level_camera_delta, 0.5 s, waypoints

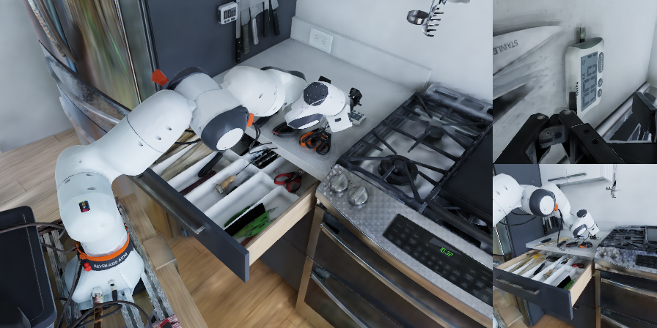R 382 827 1086, 55 61 56, 43 -79 44, 59. Camera 873, 0 71 71, 100 0 0

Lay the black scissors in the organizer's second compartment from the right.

R431441444470448517499
